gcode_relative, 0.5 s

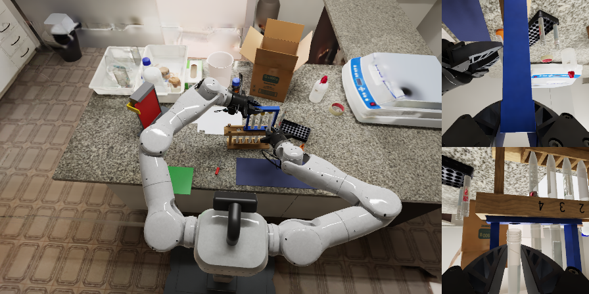R 533 -160 190, 89 26 -38, -28 96 0, 15. L 558 -105 286, 9 -90 -42, 100 10 1, 20. Camera -166 30 1079, 54 3 -84, 8 -100 1

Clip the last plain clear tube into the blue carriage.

T1 G91 G1 X7.8 Y2.7 Z-4.2 A1.2 B-5.1 C-0.2 S0.0
T2 G91 G1 X0.1 Y0.2 Z0.0 A0.0 B0.0 C0.0 S0.0
